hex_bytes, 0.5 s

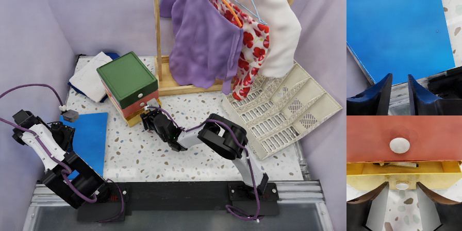R -118 910 500, -57 22 80, 82 1 58, 46. L -413 845 311, 12 93 34, 95 -1 -31, 26. Camera 973, 1 88 48, 100 -1 0

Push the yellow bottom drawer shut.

81B7FF87A7F8801801749800800800800800800B26
